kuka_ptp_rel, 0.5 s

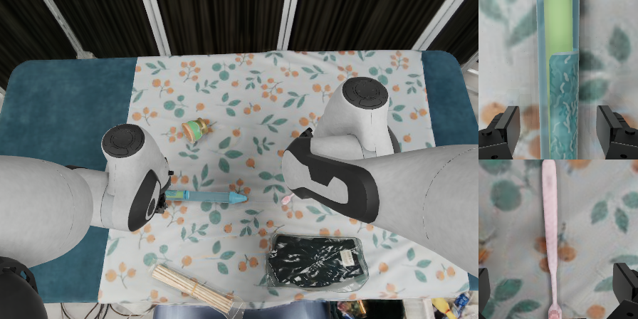R joints 8 13 -1 -137 1 150 10, 495 -189 93, -1 1 -100, -75 -66 0, 85. L joints -4 17 -3 -147 3 163 -142, 444 191 28, 0 0 -100, 100 -4 0, 52. Camera 211 0 863, 37 0 -93, 1 -100 0

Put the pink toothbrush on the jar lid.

R: PTP_REL {A1 -0.06, A2 0.29, A3 0.04, A4 -0.01, A5 0.03, A6 0.23, A7 -0.40}
L: PTP_REL {A1 -0.13, A2 -7.05, A3 -0.20, A4 -0.93, A5 -0.97, A6 -6.26, A7 0.65}
L: GRIP(74.5)
